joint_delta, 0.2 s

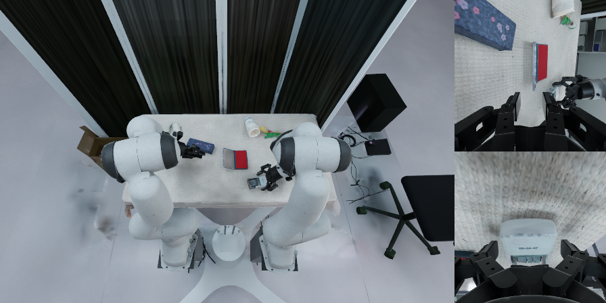R joints 11 15 -15 -155 65 132 -32, 307 -176 20, -15 63 -76, -98 -22 1, 85. L joints 6 10 6 -145 -67 116 17, 415 163 125, 4 -83 -56, 4 -55 83, 30. Camera -175 30 1255, 48 -1 -88, 2 -100 2

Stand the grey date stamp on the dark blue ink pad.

R499498499501499498500501 L509488509494513487499499
